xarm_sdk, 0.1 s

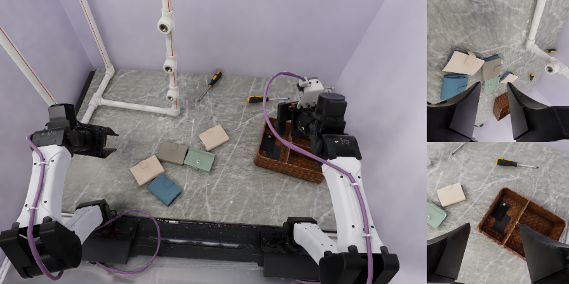R 306 -256 272, 82 26 -51, 30 -95 0, 80. L 236 300 181, 54 -6 -84, 83 -9 55, 44. Camera -180 -46 910, 52 2 -85, 7 -100 2
right.set_servo_cartesian([306.5, -256.4, 272.3, -179.7, -59.3, 17.2])
right.set_gripper_position(771)
left.set_servo_cartesian([236.2, 300.5, 180.7, 146.8, 0.2, 83.9])
left.set_gripper_position(420)

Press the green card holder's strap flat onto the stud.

right.set_servo_cartesian([304.5, -256.3, 269.2, -179.6, -58.9, 17.2])
left.set_servo_cartesian([236.1, 300.4, 180.8, 146.8, 0.2, 83.9])
left.set_gripper_position(426)
